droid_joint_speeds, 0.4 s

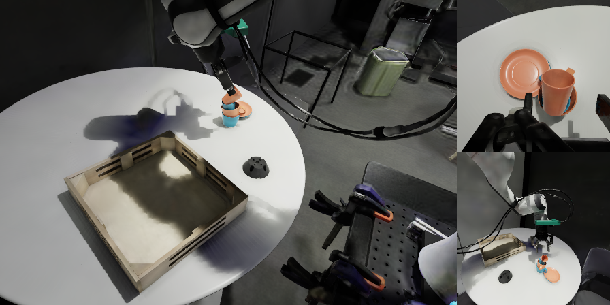R joints -9 44 0 -79 -27 105 -40, 638 -208 139, -32 -40 -86, -70 71 -7, 66. Camera 323 442 542, 30 -67 -68, -87 -48 10

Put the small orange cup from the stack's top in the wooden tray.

[-0.01, 0.02, -0.02, -0.09, -0.03, 0.10, 0.03, 0.22]
